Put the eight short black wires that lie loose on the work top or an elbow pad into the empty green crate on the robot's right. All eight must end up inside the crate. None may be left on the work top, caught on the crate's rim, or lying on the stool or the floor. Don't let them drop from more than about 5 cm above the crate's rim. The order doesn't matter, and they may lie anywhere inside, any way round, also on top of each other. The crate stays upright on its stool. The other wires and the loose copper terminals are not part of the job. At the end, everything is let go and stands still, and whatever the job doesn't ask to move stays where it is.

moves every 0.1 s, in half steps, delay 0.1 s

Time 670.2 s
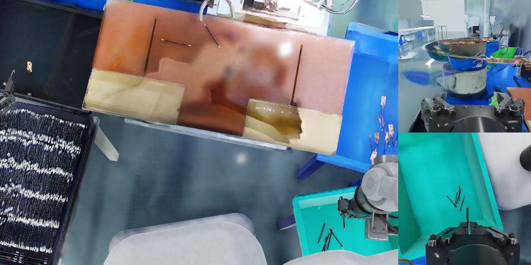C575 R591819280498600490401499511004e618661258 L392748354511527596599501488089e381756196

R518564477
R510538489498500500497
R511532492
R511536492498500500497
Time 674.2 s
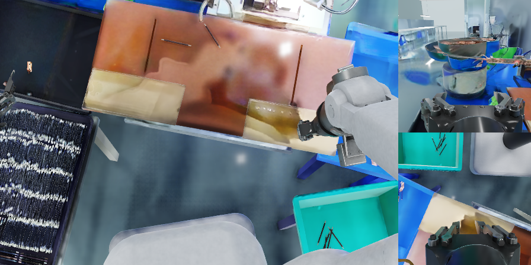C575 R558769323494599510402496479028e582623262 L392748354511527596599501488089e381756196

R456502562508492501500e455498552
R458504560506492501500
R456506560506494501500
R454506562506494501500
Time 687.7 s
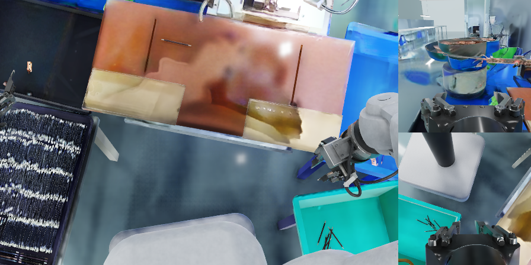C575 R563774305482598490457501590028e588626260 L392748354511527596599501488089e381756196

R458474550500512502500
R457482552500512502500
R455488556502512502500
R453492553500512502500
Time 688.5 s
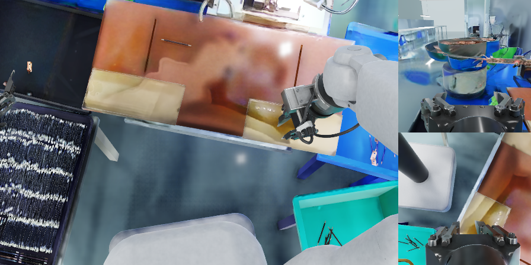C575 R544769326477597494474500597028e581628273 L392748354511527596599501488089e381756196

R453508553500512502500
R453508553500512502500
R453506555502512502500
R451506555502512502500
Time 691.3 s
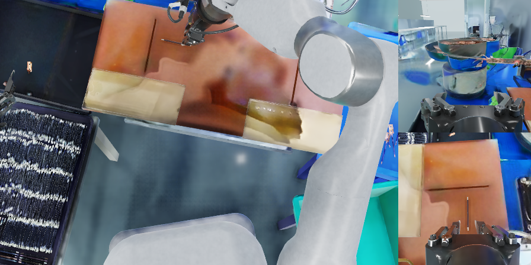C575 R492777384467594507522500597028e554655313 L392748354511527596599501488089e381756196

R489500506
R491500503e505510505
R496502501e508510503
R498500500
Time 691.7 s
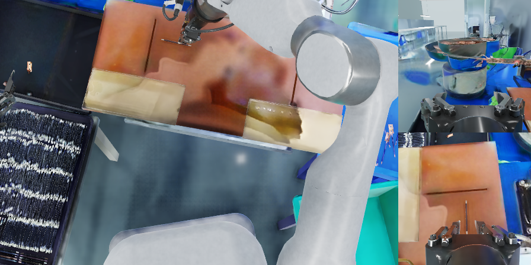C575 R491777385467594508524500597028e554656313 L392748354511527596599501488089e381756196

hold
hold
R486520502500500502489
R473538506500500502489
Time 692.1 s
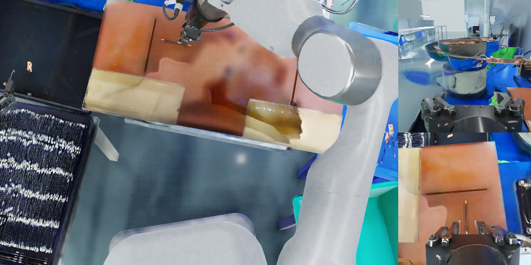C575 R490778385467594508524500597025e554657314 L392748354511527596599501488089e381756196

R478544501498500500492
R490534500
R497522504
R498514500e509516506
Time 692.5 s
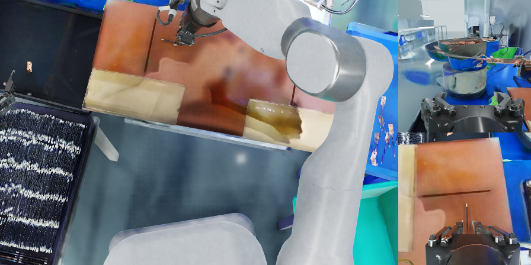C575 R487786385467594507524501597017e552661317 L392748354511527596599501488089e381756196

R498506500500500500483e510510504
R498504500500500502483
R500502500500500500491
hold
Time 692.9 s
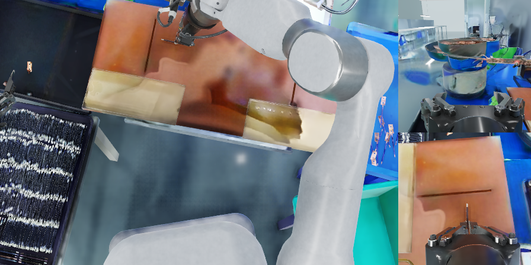C575 R487786385467594507524501597004e553663317 L392748354511527596599501488089e381756196

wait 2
R500486500
R500474500
R515446484
R529430468
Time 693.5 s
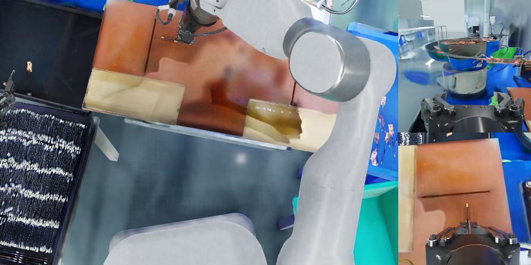C575 R488781384467594508524501597004e554660315 L392748354511527596599501488089e381756196

R524452477
R508488487
R502506490
R503502496
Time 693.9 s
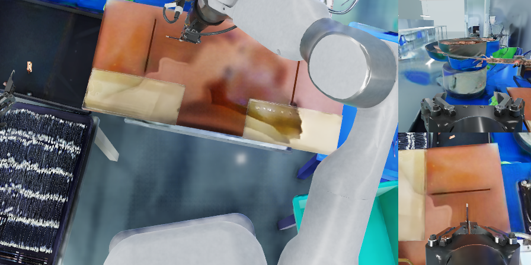C575 R490775382467594508524500597004e558654312 L392748354511527596599501488089e381756196

hold
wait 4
R520500479500498500497
R541498458498496498497
R551498447499494496497
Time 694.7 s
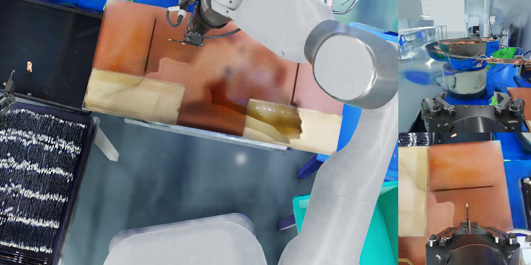C575 R494775379467594507523501597004e560653311 L392748354511527596599501488089e381756196

R547496447498494498497
R547498445498494498497
R549498445498494498497e529472468
R547498445498494498497e527472468
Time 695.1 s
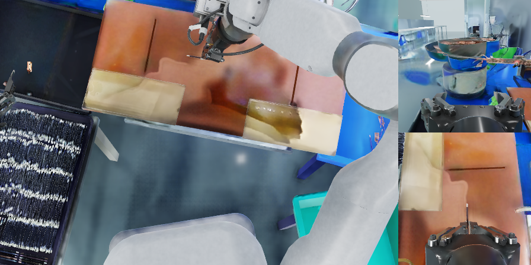C575 R505775367469595505519501598004e569647304 L392748354511527596599501488089e381756196

R551498447499496496497
R549498447499496496497
R547498447498494498497
R547498447498494498497
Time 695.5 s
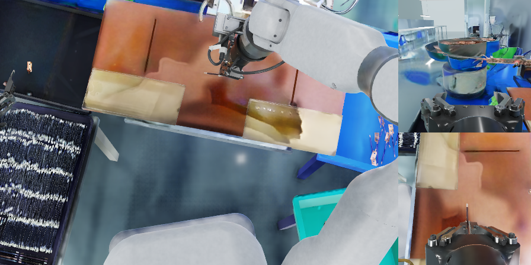C575 R516774357472596503515502599004e576643297 L392748354511527596599501488089e381756196

R549498445498494498497
R547496445498494498497
R549496445496496497497
R547496447496494497497
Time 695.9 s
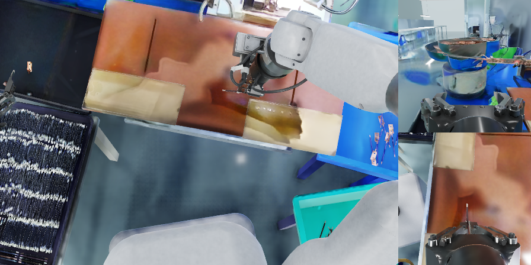C575 R526774346474597500511503599004e583640289 L392748354511527596599501488089e381756196

R549498447499494496497
R547498447499494496497
R547498447
R549496447498496498497
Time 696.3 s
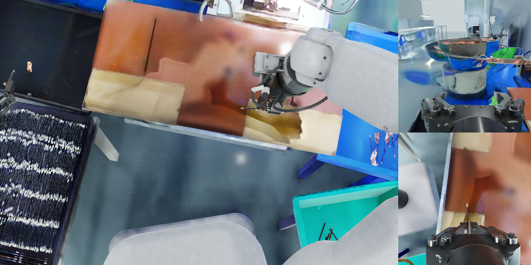C575 R537774335477597498507503600004e589637280 L392748354511527596599501488089e381756196

R547496447498494498497
R547496447498494498497
R549498447498496498497
R547498449498496498497
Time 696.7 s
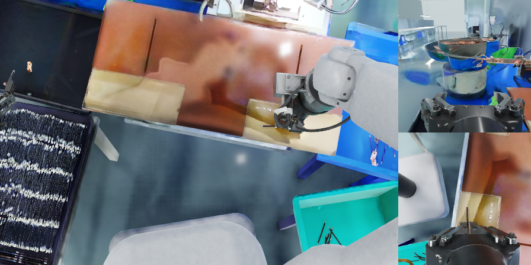C575 R546773326479598497504504600004e594635272 L392748354511527596599501488089e381756196

R547498447498494498497
R549498447498494498497
R547498447498496498497
R547502449498496498497
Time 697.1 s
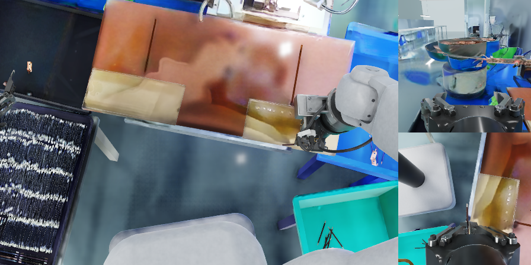C575 R556773315481598495500505600004e597633262 L392748354511527596599501488089e381756196

R549506449498494498497
R551508449499496496497
R549514449499496496497
R546522451498496498497e506500473
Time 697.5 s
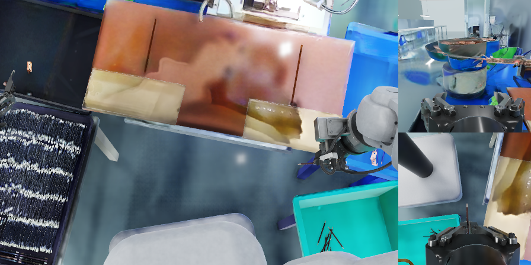C575 R568775304484598493495507600004e597631253 L392748354511527596599501488089e381756196

R544526452498496498497e507502479
R541532456500496498497
R539538456498496498497
R537540457496496497497
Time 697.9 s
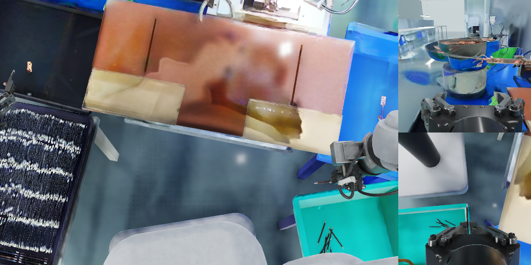C575 R577782294486599492492507599004e599632251 L392748354511527596599501488089e381756196

R535548461498494498497
R532554463498494498497
R530556462
R529558470498496498497
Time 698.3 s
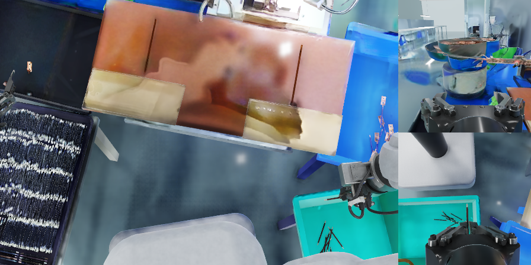C575 R584792287488599490488508599004e603637254 L392748354511527596599501488089e381756196

R528562474499496496497
R524562473497496495497
R524564475497496495497
R524566479499496496497
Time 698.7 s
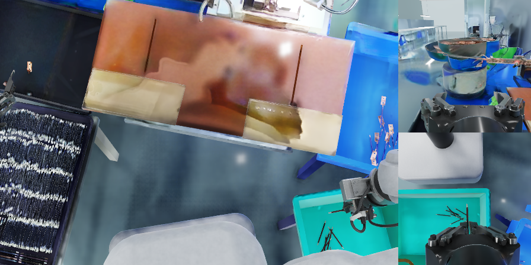C575 R588803282491599489485510598004e608644259 L392748354511527596599501488089e381756196

R524566479498496498497e526552528
R524564479498496498497e527554524
R527564480499494496497
R523564481499494496497
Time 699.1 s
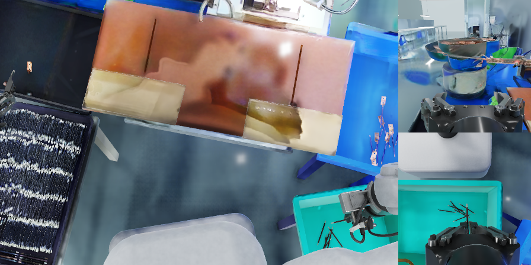C575 R593818277494599487480512597004e615657264 L392748354511527596599501488089e381756196

R523562483
R521556485500496498497
R520548489501496496497
R515538492
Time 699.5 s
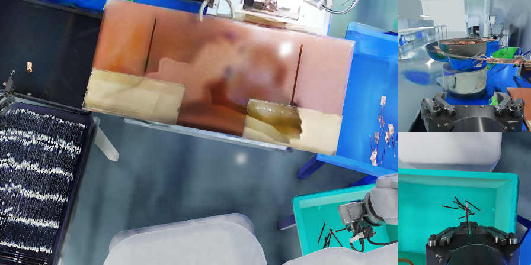C575 R597830273497599486477513597004e620668264 L392748354511527596599501488089e381756196

R511526494
R513522496498500498497
R510520500
R508518499
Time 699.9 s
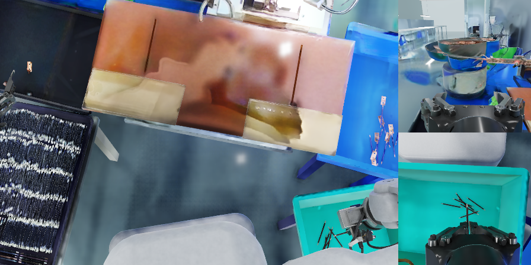C575 R599835272497599485477514596004e622674262 L392748354511527596599501488089e381756196

R508514499
R508514499
R508514499
R506508499
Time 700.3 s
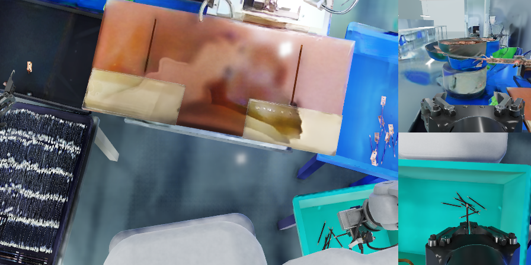C575 R600838271497599485477514596004e624677261 L392748354511527596599501488089e381756196

R506506501502500500525
R506508501502500500525
R505506497500500500520
R502502498500500500506
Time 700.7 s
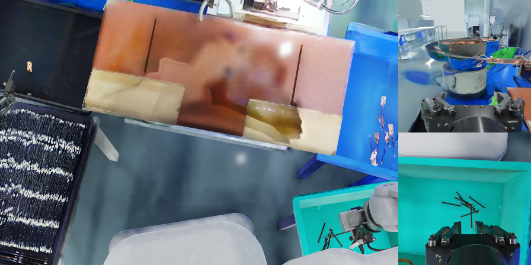C575 R600839271497599486477513597027e624678261 L392748354511527596599501488089e381756196

hold
hold
hold
R502470500500500498540
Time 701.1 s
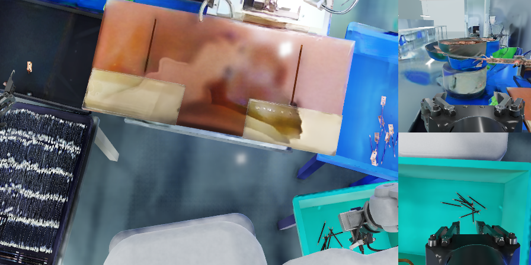C575 R600839271497599486477513597028e623677261 L392748354511527596599501488089e381756196

R502442500500500498540
R498408502500498500540
R496390497500500502529
R496384499500500500518
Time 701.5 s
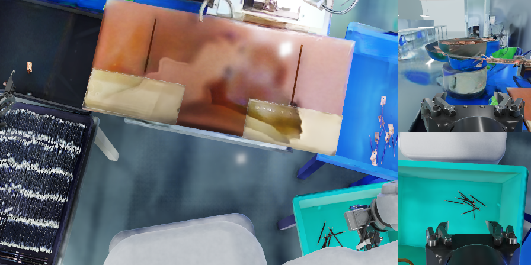C575 R601822271498599486477513596080e615660266 L392748354511527596599501488089e381756196

R494386499500500500508
R494434501
R498482500
R494500497
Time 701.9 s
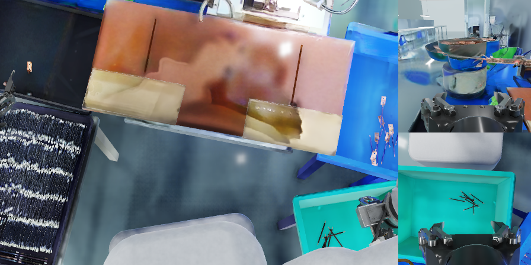C575 R601808271498599486477513596087e605643266 L392748354511527596599501488089e381756196

R496500501
hold
hold
hold
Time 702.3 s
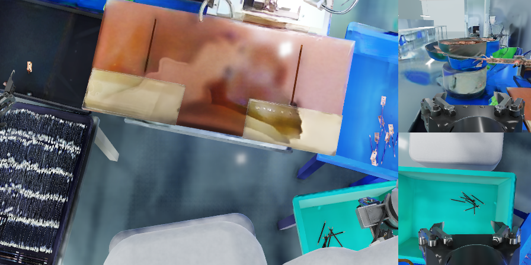C575 R601808271498599486477513596087e605643266 L392748354511527596599501488089e381756196

hold
hold
hold
hold
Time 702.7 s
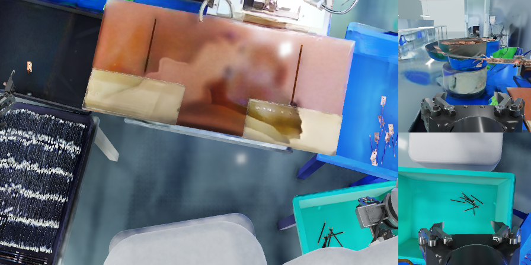C575 R601808271498599486477513596087e605643266 L392748354511527596599501488089e381756196

hold
hold
hold
hold
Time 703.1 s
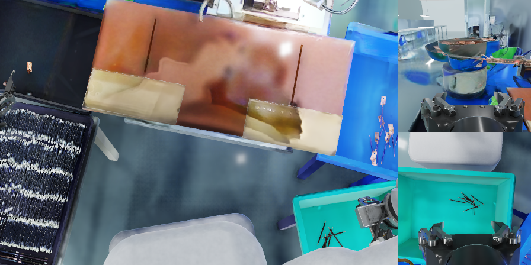C575 R600808271498599486477513596087e605643266 L392748354511527596599501488089e381756196

done
